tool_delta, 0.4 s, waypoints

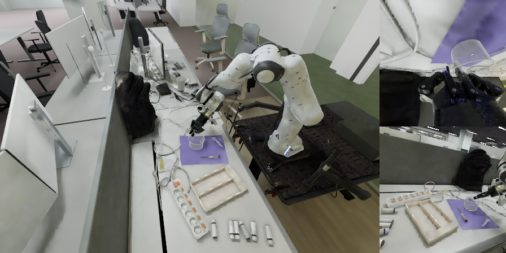R 10 855 845, -57 72 -40, 49 -9 -87, 26. Camera 931, 0 68 73, 100 1 0

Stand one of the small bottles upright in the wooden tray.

R461515461498500500522
